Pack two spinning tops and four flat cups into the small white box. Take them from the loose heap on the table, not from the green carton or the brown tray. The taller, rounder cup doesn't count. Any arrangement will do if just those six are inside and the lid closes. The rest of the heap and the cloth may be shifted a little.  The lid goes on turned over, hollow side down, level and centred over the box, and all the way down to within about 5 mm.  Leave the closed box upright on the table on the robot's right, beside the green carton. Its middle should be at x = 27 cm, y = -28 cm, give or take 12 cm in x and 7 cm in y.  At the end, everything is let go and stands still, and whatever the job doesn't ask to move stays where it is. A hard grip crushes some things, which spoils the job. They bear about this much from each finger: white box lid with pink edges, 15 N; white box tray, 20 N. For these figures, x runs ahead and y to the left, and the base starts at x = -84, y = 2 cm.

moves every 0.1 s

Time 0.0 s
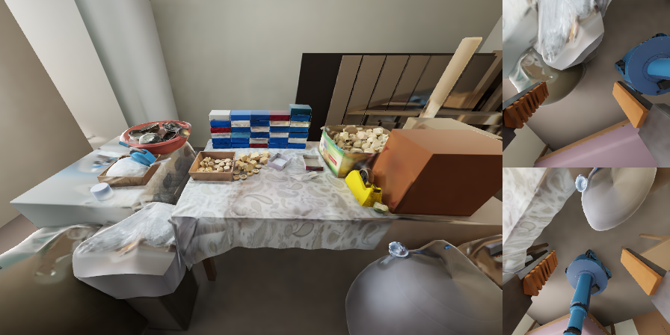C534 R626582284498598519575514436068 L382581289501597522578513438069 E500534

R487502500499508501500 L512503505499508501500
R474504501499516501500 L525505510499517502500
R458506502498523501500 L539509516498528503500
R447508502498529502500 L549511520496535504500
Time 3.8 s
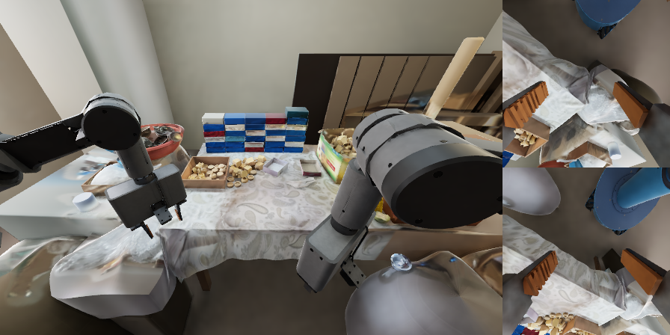C535 R535595291500600499422499438068 L445597322500600500428500430069 E500534

B517493498
B517493498
B517493497
B518494497
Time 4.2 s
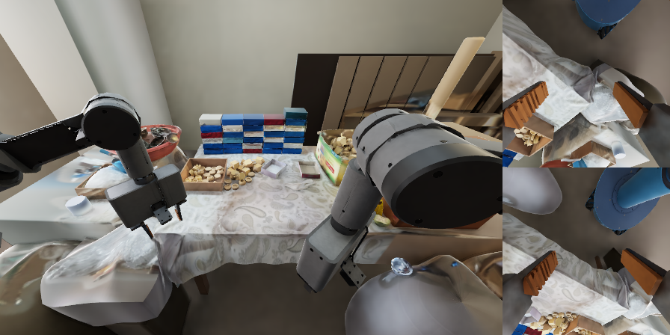C534 R535596291500600499422499438068 L444598321500600500428500430069 E500534

B518494498
B518494498
B518493498
B518493498
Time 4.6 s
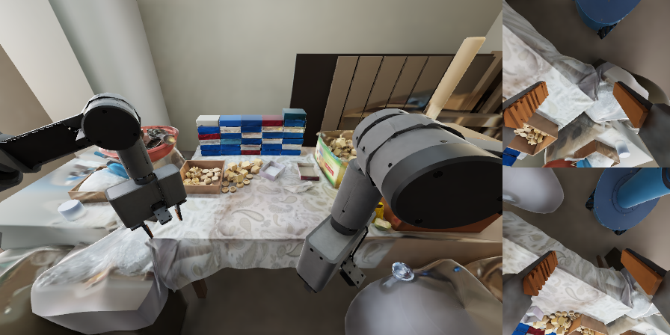C534 R535594290500600499422499437068 L444596320500600500428500430069 E500534

B518493498
B517493498
B517493497
B517493497
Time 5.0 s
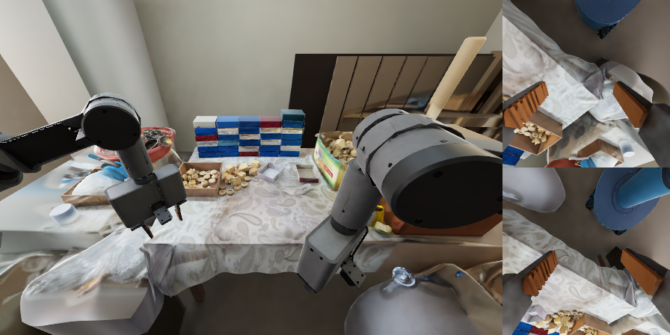C535 R534595293500600499422499437068 L443597323500600500429500430069 E500534

B518494498
B518494498
B518494498
B518493498
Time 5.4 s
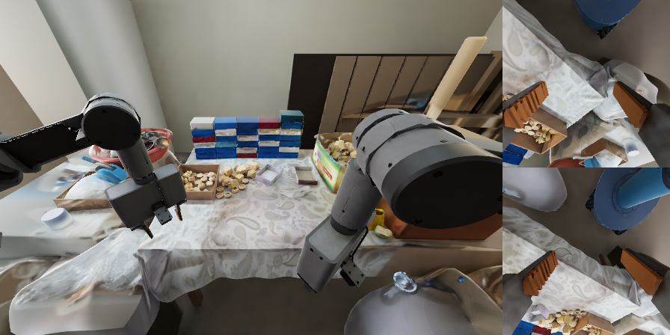C535 R536595291500600499423499436068 L445597320500600500429500429069 E500534

B517493498
B517493498
B517493497
B518494497
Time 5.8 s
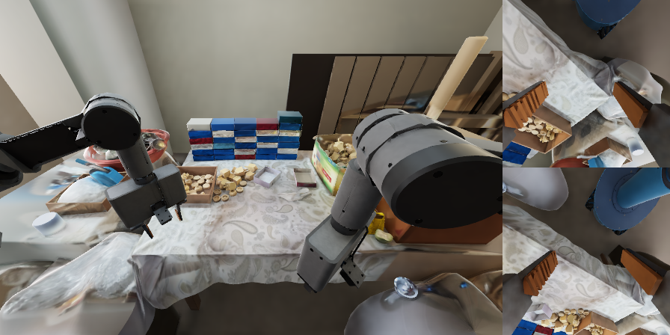C535 R537593290500600499422499437068 L446595320500600500429500430069 E500534

B518494498
B518494498
B518493498
B518493498
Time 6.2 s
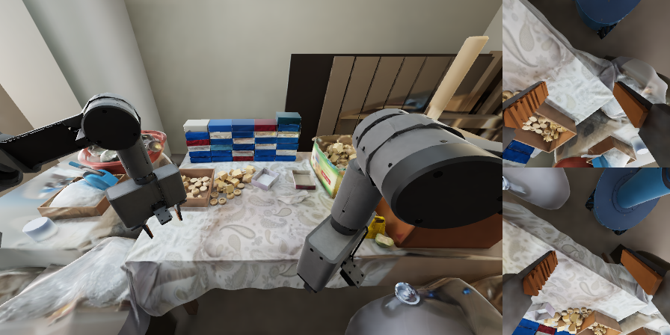C535 R536595292500600499423499436068 L445597322500600500429500429069 E500534

B518493498
B517493498
B517493498
B517494498
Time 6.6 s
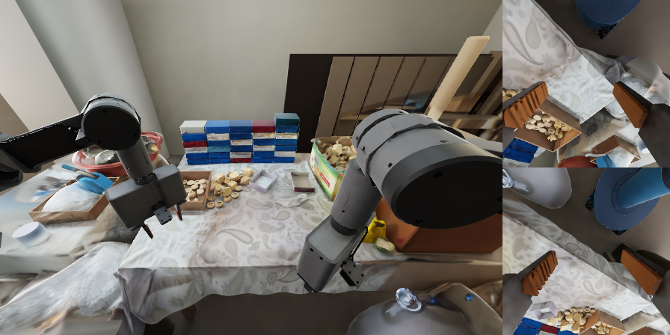C534 R534594292500600499422499438068 L443596322500600500428500430069 E500534

B518494498
B518494497
B518493497
B518493498
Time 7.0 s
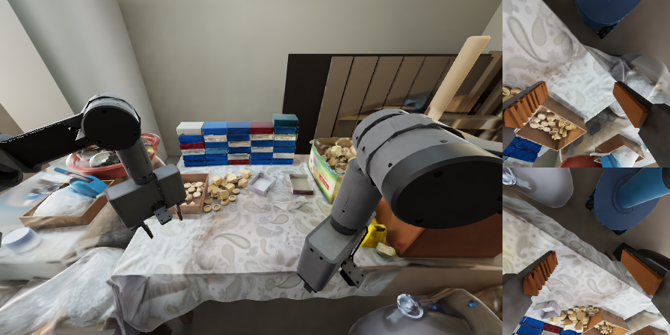C534 R533595290500600499422499438068 L443597320500600500428500431069 E500534

B518493498
B517493498
B517493498
B517494498
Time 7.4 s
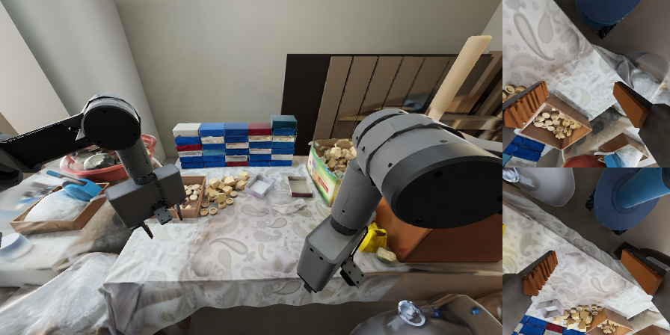C534 R530594294500600499422499437068 L439596323500600500429500430069 E500534

B518494497
B518494497
B518493498
B518493498
